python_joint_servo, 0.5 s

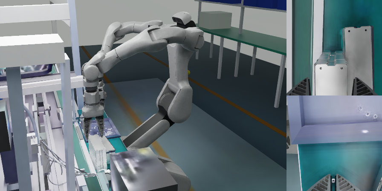R joints 8 -56 -122 -112 34 -53 38, 182 -257 15, 0 0 -100, 99 -11 0, 5. L joints -24 29 138 -68 -44 20 -60, 344 258 134, 0 0 -100, -100 2 0, 64. Base. Camera 667 1675 870, -36 -87 -34, -92 38 0
right.servo_j([0.138, -0.984, -2.130, -1.962, 0.589, -0.924, 0.670])
right.gripper.move(0.005)
left.servo_j([-0.416, 0.511, 2.417, -1.194, -0.765, 0.351, -1.055])
left.gripper.move(0.064)
base.move(0.000, 0.000, 0.000)

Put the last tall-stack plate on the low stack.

right.servo_j([0.139, -0.986, -2.131, -1.965, 0.589, -0.924, 0.669])
right.gripper.move(0.000)
left.servo_j([-0.415, 0.510, 2.417, -1.194, -0.765, 0.351, -1.047])
left.gripper.move(0.025)
